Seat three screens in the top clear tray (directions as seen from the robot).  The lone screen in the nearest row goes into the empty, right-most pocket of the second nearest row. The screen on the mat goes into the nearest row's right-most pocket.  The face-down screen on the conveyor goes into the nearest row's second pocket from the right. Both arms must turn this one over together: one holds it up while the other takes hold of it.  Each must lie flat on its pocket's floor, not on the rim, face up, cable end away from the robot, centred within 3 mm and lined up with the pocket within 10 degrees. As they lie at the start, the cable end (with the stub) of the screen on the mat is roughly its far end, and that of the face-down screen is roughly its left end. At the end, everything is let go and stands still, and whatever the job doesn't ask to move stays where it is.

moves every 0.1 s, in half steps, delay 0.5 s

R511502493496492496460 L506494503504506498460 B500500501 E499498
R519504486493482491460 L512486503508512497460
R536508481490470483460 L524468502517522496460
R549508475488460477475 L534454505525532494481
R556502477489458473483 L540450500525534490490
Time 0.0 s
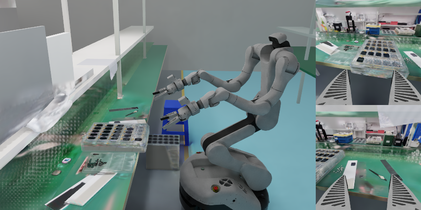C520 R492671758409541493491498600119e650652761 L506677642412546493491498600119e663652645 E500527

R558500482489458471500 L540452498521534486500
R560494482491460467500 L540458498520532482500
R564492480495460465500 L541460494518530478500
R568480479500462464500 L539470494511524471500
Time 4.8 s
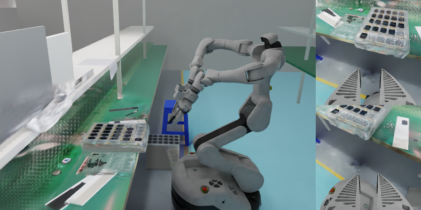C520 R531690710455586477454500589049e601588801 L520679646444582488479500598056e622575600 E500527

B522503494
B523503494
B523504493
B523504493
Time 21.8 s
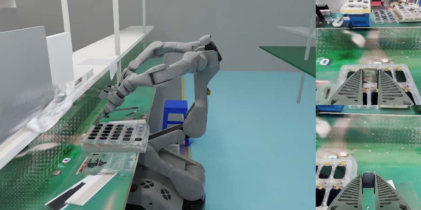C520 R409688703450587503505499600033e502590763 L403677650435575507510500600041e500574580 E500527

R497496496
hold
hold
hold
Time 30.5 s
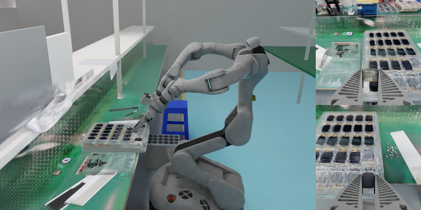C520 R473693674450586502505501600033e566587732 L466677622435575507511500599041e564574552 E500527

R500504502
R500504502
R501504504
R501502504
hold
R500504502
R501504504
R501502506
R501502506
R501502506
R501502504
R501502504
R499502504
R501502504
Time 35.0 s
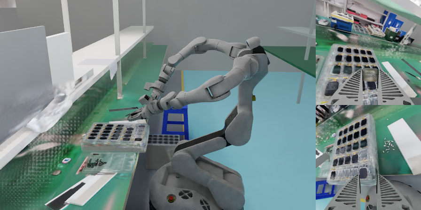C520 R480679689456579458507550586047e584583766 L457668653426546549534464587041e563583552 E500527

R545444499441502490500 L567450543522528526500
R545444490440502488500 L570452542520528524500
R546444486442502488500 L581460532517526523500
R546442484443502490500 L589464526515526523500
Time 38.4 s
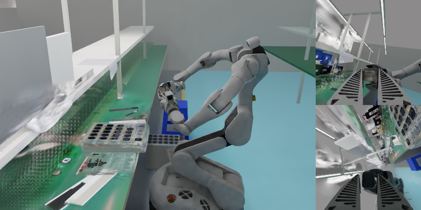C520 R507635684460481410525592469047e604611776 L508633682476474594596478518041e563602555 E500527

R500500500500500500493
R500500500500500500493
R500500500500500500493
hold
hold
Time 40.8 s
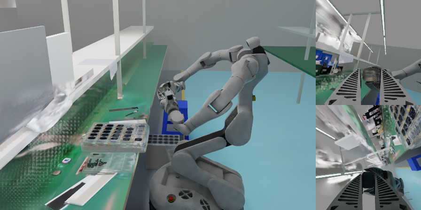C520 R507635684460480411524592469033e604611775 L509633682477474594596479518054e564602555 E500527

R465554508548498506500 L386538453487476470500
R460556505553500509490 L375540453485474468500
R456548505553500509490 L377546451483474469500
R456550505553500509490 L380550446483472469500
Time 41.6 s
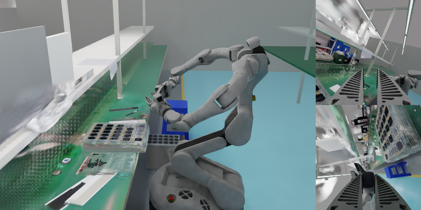C520 R500652692461514409521598506033e601604776 L483639665454490588583460538038e569593549 E500527

R463540469553498509504e468474484 L457578444466476466500
R465532452553498507500e458478474 L483574461462476467500
R468526435553498507490 L506568478460480468500
R470524427553498507490 L515564484461482470500
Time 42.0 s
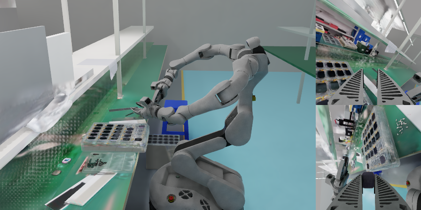C520 R493663693460541418516591538033e599596777 L464651653440514579564450558038e570587547 E500527

R469520423553496509504 L532546479457484472500e474490520
R469522423553496507500 L545532474455484473500e474488522
R471524420553496507500e414498375 L566538463455484471500
R469526421553496507490e423506353 L566522463456488475500
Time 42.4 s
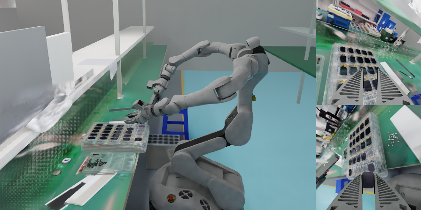C520 R485674688457570443512567574033e591590772 L454670639434550555535456583038e569581548 E500527

R476534427548496506490 L547518473466492483500
R479536433544496505504 L535530482475494487500
R490532455527496502500 L522538489486496491500
R502530471512496499500 L507534496495500497500
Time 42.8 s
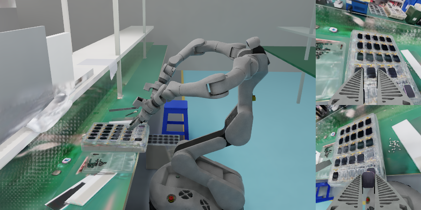C520 R478679676454584473509534593033e576585756 L460679631441576526514478597038e563578552 E500527

R503520495506498499490e497496478 L503524497
R502510502e498490490 L501512496e495492505
R496496499500500502504 L499504496e495490505
R496498501 L492490502
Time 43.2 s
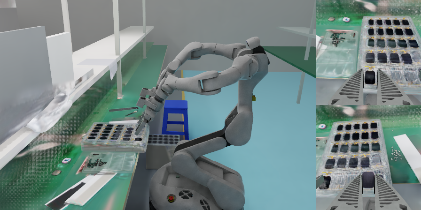C520 R472683666450586499508506600033e565587730 L469683626449586505506498600038e558577558 E500527

L496496501
hold
L502504498
hold
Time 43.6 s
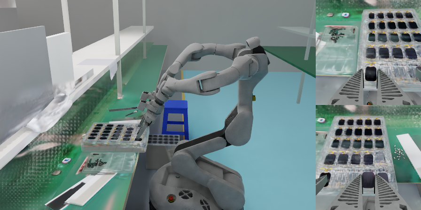C520 R473687662450587503506500600033e565588723 L471689625451587503507500600038e556577559 E500527

hold
R500500500500500500490
hold
R500500500500500500504
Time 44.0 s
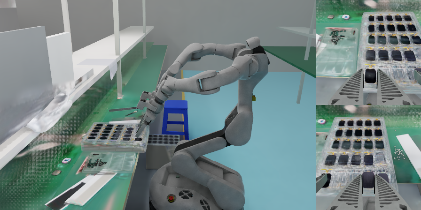C520 R472687662450586503506500600033e565588723 L470687626450587504507500600038e556576559 E500527

hold
R498510500 L500506502
R498518500 L500514502
R498524500500500498490 L501520504
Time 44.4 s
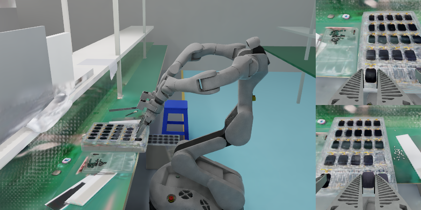C520 R472687662450586503506500600033e565587723 L470687625450587503506500600038e556576559 E500527

R500522500500500498504 L500520502
R502520500 L498516500e490492512
R503516497e498496492 L498512500e490486512
R502516498e498496492 L489496504
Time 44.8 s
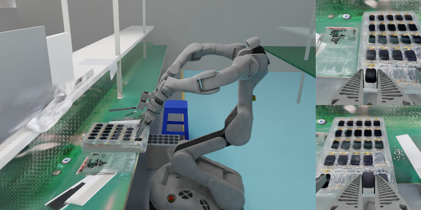C520 R472687663450586503506500600033e565588723 L470688626450587503506500600038e556577560 E500527

R497508497 L493502504
R498508498500500502490 L498508500
R500510498500500500504 L498510500
R503510495 L498510498
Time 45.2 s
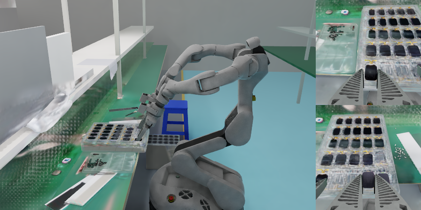C520 R472691663450587503507501600033e565590722 L471692625451587503507500600038e555577561 E500527

R502508498 L500506498e492490510
R504506499 Le494490510
R504506499502498500490 L496498501
R504506499
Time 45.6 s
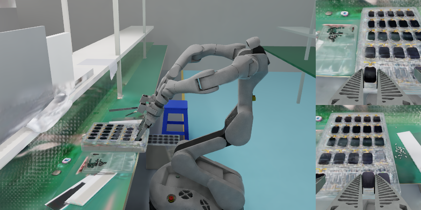C520 R472692663450586503507500600033e565589722 L470692626450587504506500600038e554576562 E500527

R502506500500500500504
R502504500
R502504500
R502504500
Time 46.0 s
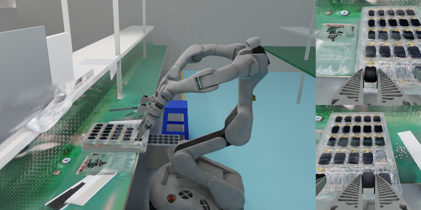C520 R471693663450586503507501600033e565590721 L470694626450587504507500600038e554575562 E500527

R502504500
R502504500
R502504500
R502504500
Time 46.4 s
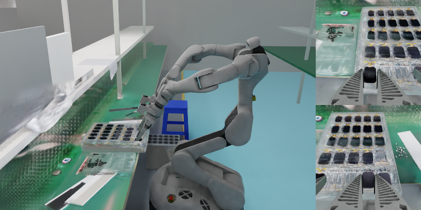C520 R471693663450586503507500600033e565590721 L470693626450587504507500600038e554575563 E500527

R502504500
R502504500
R504504499
R505504497
R505504497
R503506497
R504506499 Le494488510
R503506497 Le494488510
R503504497500498498490
R503504497
R503504497500498498504
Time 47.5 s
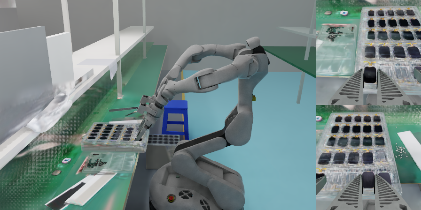C520 R472693663449586503507501600033e565590721 L470693626450587504507500600038e554575563 E500527

R504504499
R504504499
R503504497
R502502498
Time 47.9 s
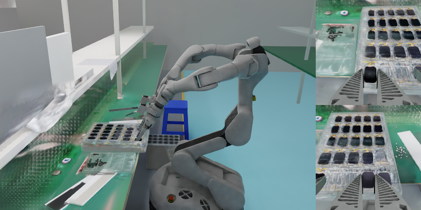C520 R472693663449586503507501600033e565590721 L470694626450587503507500600038e553573564 E500527

hold
hold
hold
R502502498500500500514 L500502500498500500489
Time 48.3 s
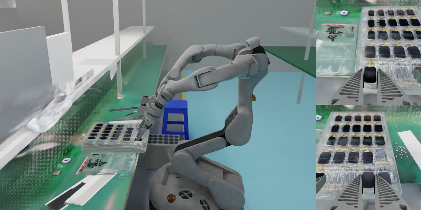C520 R472694663450586503507501600033e565590721 L470694626450587503507500600038e553573564 E500527

R502502498500500500505 L500502500498500500489
L500502500500500498494
L500502500500500498495
L500500500500502500495
L500502500500502500505
L500502500
hold
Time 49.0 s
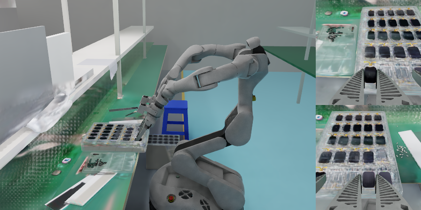C520 R472694662450586503506501600040e565590721 L470693626450587503507500600033e553573564 E500527

hold
hold
hold
R498492502 L500494500
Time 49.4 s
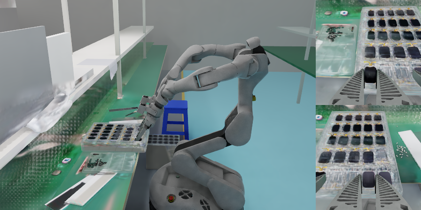C520 R472694662450586503506501600039e565590721 L470694626450587503507500600033e553573564 E500527

R498484502 L500486500
R503466522 L498472502
R503448540 L497462507
R506440585 L488468539e481476533
R511440614 L480480568e462478561
R509444637501498504500 L464484600
R508446640499494506500 L462492615
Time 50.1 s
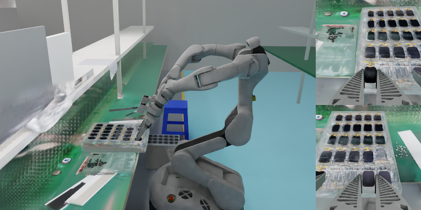C520 R473693663450587503506500600038e565588723 L470692626450587503507500600033e553572564 E500527

R512456641499486506500 L464502625500498500500
R514464640500478508500 L468506624
R516470638498476509500 L470506623
R518470637498476509500e603500608 L470506623e485504636
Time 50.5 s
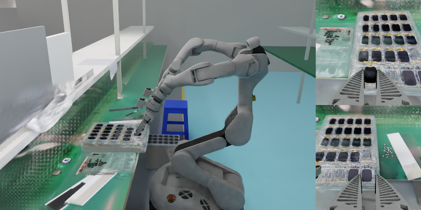C520 R477684679451587502505500600038e568579739 L467687635451587504507500600033e550569571 E500527

R512474610498482509500e585512580 L481506598e495498616
R512484583497490505500 L482496578
R505490542 L491498541
R500492516 L501504516
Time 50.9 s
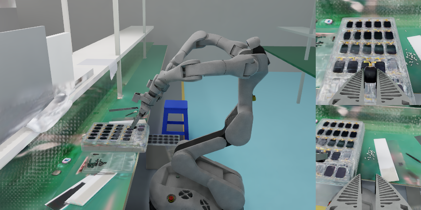C520 R481678705447585496492500600038e581570761 L459686657450587503506500600033e542570592 E500527

R499496504 L505504505
R499496504 L503502503
R499496504 L503502503
R498498502 L503502503
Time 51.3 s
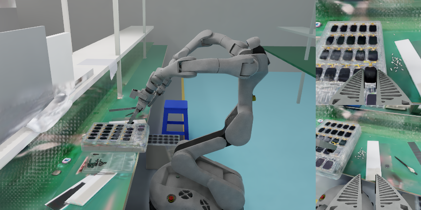C520 R483674724444582488480501598038e595571775 L455686674450587503506500600033e540570610 E500527

hold
hold
hold
hold
L500508500
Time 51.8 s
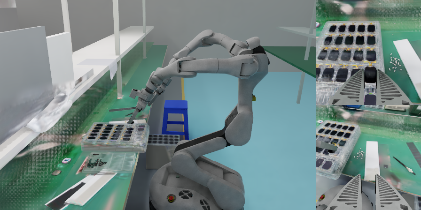C520 R483674725444582488480501598038e596570776 L455687675450587503506500600033e540571612 E500527

L500516500
L498520498
L495518497e502494520
L495516495e503490522
L489496505
L490500502
L493508497
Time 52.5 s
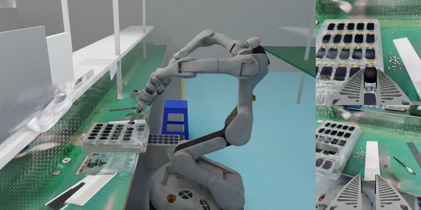C520 R483674725444582488480501598038e596570776 L456689676451587503506500600033e540571613 E500527

L495510497
L495508497e501496514
L493506497e501494516
L494500499
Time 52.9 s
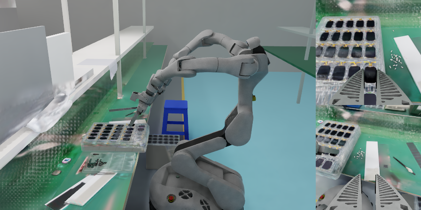C520 R483674725444582488480501598038e596570776 L456691676451587503507500600033e541571615 E500527

L493500497
L495500497
L495500497
L495502497
